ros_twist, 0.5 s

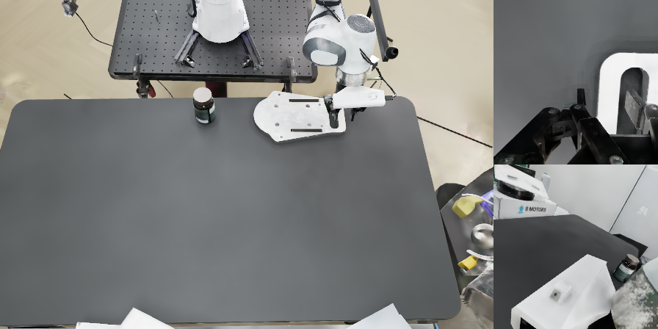R 321 385 35, 14 8 -99, 2 -100 -8, 45. Camera 1031 79 1109, -45 0 -89, 0 100 0

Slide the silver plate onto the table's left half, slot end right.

twist: {linear: {x: 0.000, y: -0.001, z: -0.023}, angular: {x: 0.00, y: 0.00, z: 0.00}}
gripper: {position: 0.045}
